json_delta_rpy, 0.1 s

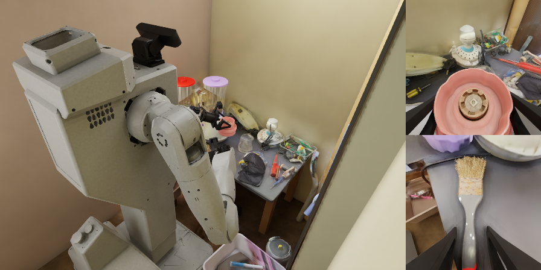R 501 30 15, 35 61 -71, 87 -50 0, 42. L 640 44 184, 71 -59 -38, -64 -77 0, 83. Camera -423 -666 964, 63 53 -56, 64 -77 0

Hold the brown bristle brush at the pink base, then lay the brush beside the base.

{"left": {"grip": 0.47}}
